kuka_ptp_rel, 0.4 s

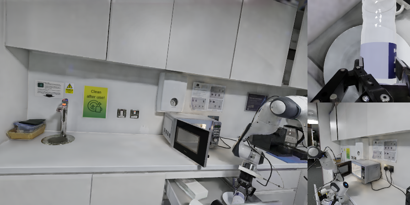R joints 3 19 -18 -147 52 132 0, 341 -15 -143, -15 54 -83, 89 43 12, 51. Camera -114 973 488, 86 -51 -10, -50 -86 12

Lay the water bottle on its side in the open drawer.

PTP_REL {A1 -0.47, A2 0.03, A3 0.27, A4 0.17, A5 -0.32, A6 -0.18, A7 -0.07}
GRIP(76.3)
